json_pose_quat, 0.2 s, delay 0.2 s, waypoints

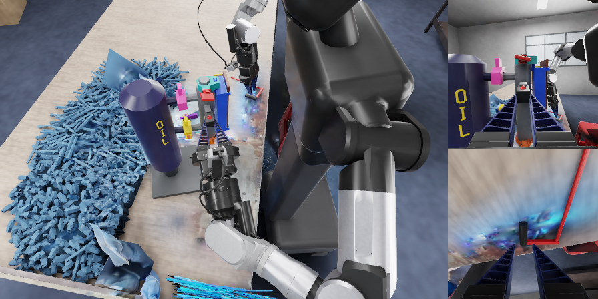R 108 -372 47, -12 14 -98, -52 -85 -6, 34. L 295 55 363, 12 -94 32, -99 -14 -1, 24. Camera 278 469 887, -3 -53 -85, -100 5 0
{"right": {"position": [0.108, -0.372, 0.047], "rotation": [0.052, -0.959, 0.268, 0.077], "gripper": 0.034}, "left": {"position": [0.295, 0.055, 0.363], "rotation": [0.532, 0.434, -0.386, 0.616], "gripper": 0.024}}

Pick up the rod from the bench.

{"right": {"position": [0.109, -0.371, 0.035], "rotation": [0.057, -0.960, 0.266, 0.072], "gripper": 0.033}, "left": {"position": [0.294, 0.054, 0.363], "rotation": [0.532, 0.433, -0.387, 0.616], "gripper": 0.000}}
